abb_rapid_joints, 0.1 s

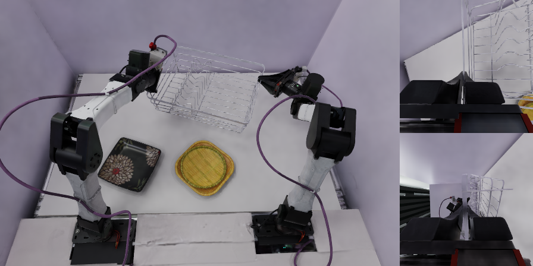R joints -15 120 71 48 -58 87, 519 -280 204, 74 68 -2, 1 -3 -100, 10. L joints -18 113 94 -18 -3 10, 525 151 177, 78 -20 -59, -37 -91 -17, 3. Camera -123 2 852, 52 -3 -85, -3 -100 2
T_ROB_R: MoveAbsJ [-15.2,120.2,70.6,48.2,-57.6,87.2], vmax, fine, tool0;
T_ROB_R: g_MoveTo 10.5;
T_ROB_L: MoveAbsJ [-18.1,112.8,93.9,-18.0,-2.9,10.1], vmax, fine, tool0;
T_ROB_L: g_MoveTo 3.4;

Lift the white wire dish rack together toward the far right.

T_ROB_R: MoveAbsJ [-19.2,127.1,74.1,42.2,-63.1,79.9], vmax, fine, tool0;
T_ROB_R: g_MoveTo 0.0;
T_ROB_L: MoveAbsJ [-23.0,116.8,93.1,-17.3,-9.5,4.8], vmax, fine, tool0;
T_ROB_L: g_MoveTo 0.0;
